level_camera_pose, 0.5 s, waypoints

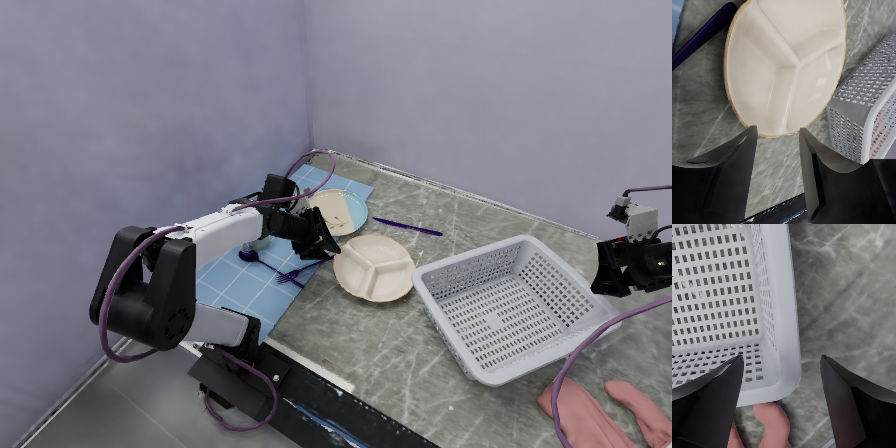R 546 540 341, -11 85 52, 97 -3 25, 63. L -19 596 467, 66 68 31, 72 -69 -1, 35. Camera 703, -1 73 68, 100 1 0
R636635335489585552597497525063 L495649367566568531572431499035

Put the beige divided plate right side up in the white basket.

R635635340481586547594502535062 L493653362569569521568428513035
